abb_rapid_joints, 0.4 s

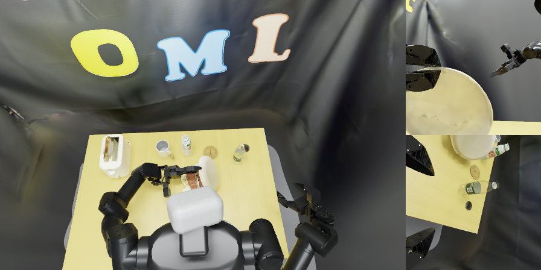R joints 31 -7 -60 -140 -2 44 79, 270 -442 247, 77 31 -56, 37 -93 -1, 92. L joints -39 32 -55 -63 -79 -55 54, 403 -23 215, 2 -98 20, 7 -20 -98, 3. Camera -26 -30 1389, 47 -2 -88, -5 -100 -1
T_ROB_R: MoveAbsJ [30.7,-6.8,-60.4,-139.9,-1.9,43.8,78.5], vmax, fine, tool0;
T_ROB_R: g_MoveTo 92.4;
T_ROB_L: MoveAbsJ [-38.7,31.8,-54.8,-62.7,-79.1,-54.9,53.9], vmax, fine, tool0;
T_ROB_L: g_MoveTo 2.7;

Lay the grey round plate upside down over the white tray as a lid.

T_ROB_L: MoveAbsJ [-39.5,29.3,-57.2,-57.3,-84.0,-52.7,59.6], vmax, fine, tool0;
T_ROB_L: g_MoveTo 0.0;
